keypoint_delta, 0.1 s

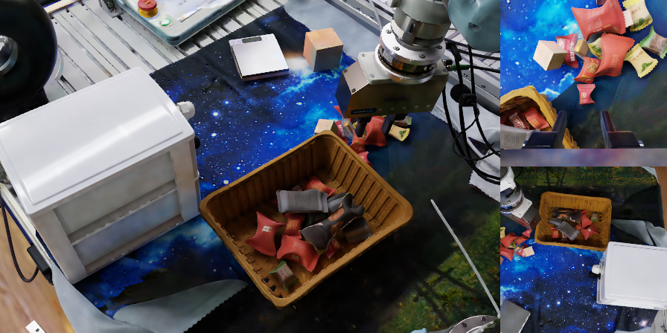R 211 636 569, -8 100 0, 98 8 16, 39. Camera 724, 1 79 61, 100 -1 0

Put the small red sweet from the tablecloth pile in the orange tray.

R503517502505499490493500502
